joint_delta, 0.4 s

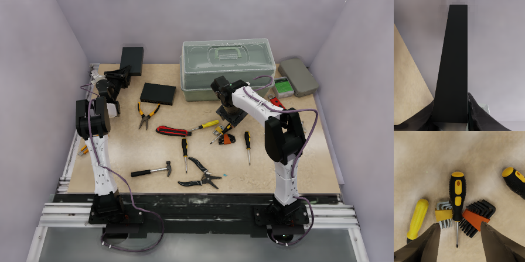R joints 31 118 96 -61 22 74, 374 -134 85, 26 -27 -93, -72 -69 0, 49. L joints 11 147 87 63 20 -91, 644 332 105, 99 -16 2, -2 1 100, 28. Camera -159 14 975, 48 -1 -88, 0 -100 1

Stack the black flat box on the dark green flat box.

R500500500500500500501 L492467407545525503472
